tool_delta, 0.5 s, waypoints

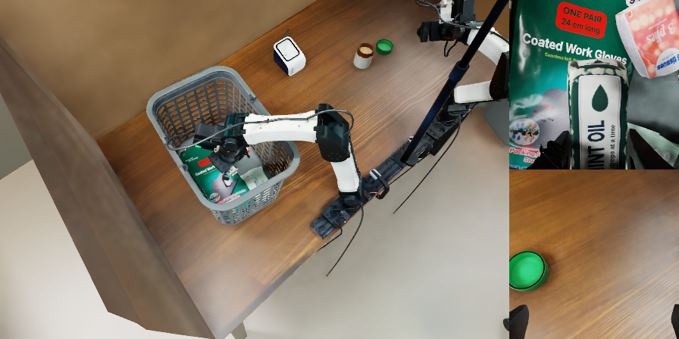R 646 1035 1118, -9 66 74, 99 -1 12, 100. L -100 1060 578, -18 96 20, 71 -1 70, 35. Camera 1194, -1 89 46, 100 1 0

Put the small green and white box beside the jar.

R499499500500500500501 L513502459506507506493
